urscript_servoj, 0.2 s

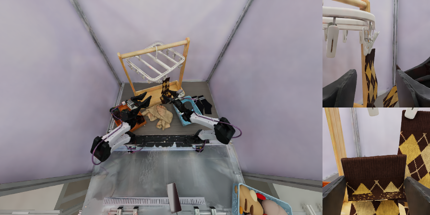R joints 45 71 36 56 4 1, 296 -20 344, 70 61 35, 67 -74 -4, 66. L joints -31 49 22 67 11 -9, 237 118 400, 55 -54 63, -71 -70 1, 43. Camera -188 4 950, 50 2 -86, -1 -100 -3
servoj([0.7846, 1.2342, 0.6302, 0.9689, 0.0697, 0.0096]) # right
rq_move(64) # right
servoj([-0.5389, 0.8549, 0.3842, 1.1671, 0.1835, -0.1600]) # left
rq_move(130) # left

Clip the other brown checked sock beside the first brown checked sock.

servoj([0.8291, 1.3390, 0.6930, 1.0458, 0.0959, -0.0034]) # right
rq_move(80) # right
servoj([-0.5716, 0.8875, 0.4294, 1.1769, 0.1503, -0.1227]) # left
rq_move(129) # left
